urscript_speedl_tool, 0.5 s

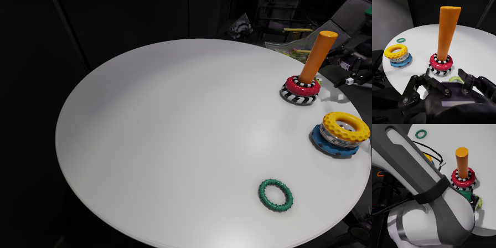R 417 298 482, -85 50 -17, -19 1 98, 88. Camera 359, -1 72 69, 100 1 0

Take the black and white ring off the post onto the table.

speedl(in_tool([0.017, -0.003, 0.030, 0.00, 0.00, 0.00]), a=5)
rq_move(0)
